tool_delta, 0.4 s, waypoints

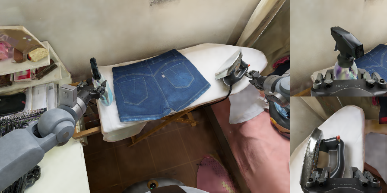R 495 810 487, -1 77 63, 67 47 -57, 42. L -187 693 404, 22 53 82, 97 0 -26, 51. Camera 891, 0 90 43, 100 0 0

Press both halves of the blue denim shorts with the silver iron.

R499503522501500498499 L493500505500500500459
